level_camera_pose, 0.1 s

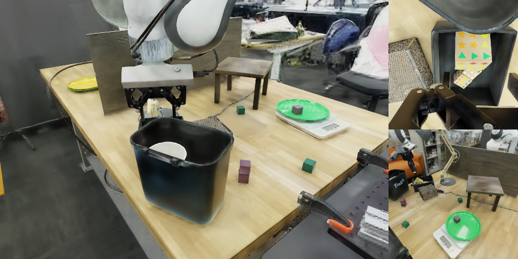R -96 293 582, -3 98 19, -99 -1 -12, 74. Camera 428, -1 50 87, 100 2 0
R476573396497598519401499488074

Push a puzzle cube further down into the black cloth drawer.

R475576394498599517401500489074
